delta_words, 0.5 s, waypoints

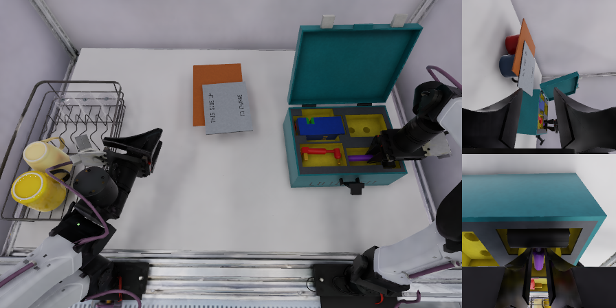R 379 648 294, 2 100 1, 1 1 -100, 16. L -175 542 296, 17 12 98, 23 -97 8, 45. Camera 728, 0 90 43, 100 0 0

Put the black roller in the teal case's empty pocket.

R left 1 down 5 near 1 tipnear 1 tipleft 1 open 15 L left 1 up 2 tipaway 0 close 1
